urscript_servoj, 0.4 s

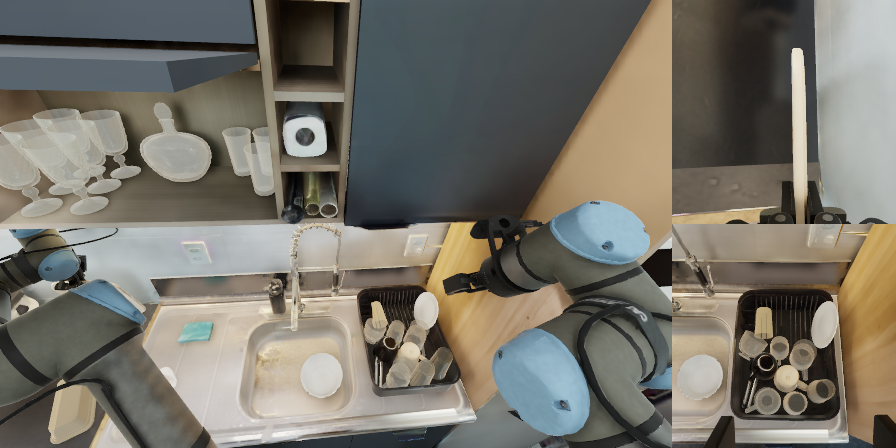R joints -73 -55 -112 -79 82 14, 374 -325 719, 44 -3 -90, 1 -100 4, 88. L joints -44 -143 -51 -61 91 -45, 709 801 407, 17 21 -96, 98 0 17, 9. Camera 43 12 1183, 77 -10 -63, -9 -99 4
servoj([-1.2665, -0.9614, -1.9554, -1.3826, 1.4326, 0.2493]) # right
rq_move(0) # right
servoj([-0.7736, -2.4968, -0.8983, -1.0714, 1.5884, -0.7911]) # left
rq_move(228) # left

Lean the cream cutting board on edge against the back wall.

servoj([-0.7734, -2.4973, -0.9082, -1.0640, 1.5883, -0.7907]) # left
rq_move(255) # left
